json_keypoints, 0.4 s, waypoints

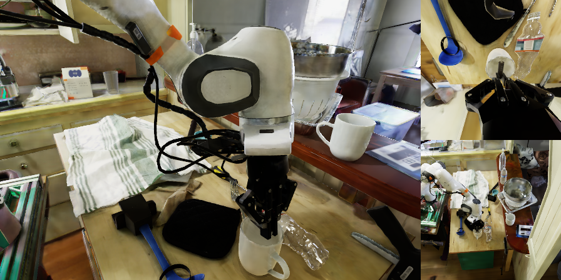R 538 -341 113, 1 -25 -97, 99 13 -3, 13. Camera 285 -588 467, 40 79 -46, 90 -43 4
{"arm": {"points": [537.4, -311.3, 229.1, 521.8, -343.6, 113.3, 554.9, -339.1, 112.4]}}

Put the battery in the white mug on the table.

{"arm": {"points": [533.9, -312.4, 204.8, 528.6, -343.9, 88.6, 548.4, -341.0, 88.7]}}
